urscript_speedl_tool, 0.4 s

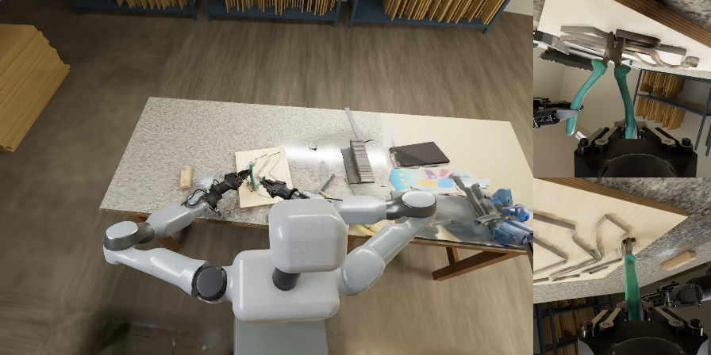R -39 1101 615, -70 35 62, -71 -24 -66, 18. L -101 1103 672, 80 3 60, -59 23 77, 15. Camera 1234, -2 87 50, 100 2 0

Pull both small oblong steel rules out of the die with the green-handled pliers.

speedl(in_tool([-0.035, 0.001, 0.039, 0.01, 0.47, -0.01]), a=5) # right
rq_move(255) # right
speedl(in_tool([-0.005, -0.049, 0.009, 0.08, 0.06, 0.46]), a=5) # left
rq_move(255) # left
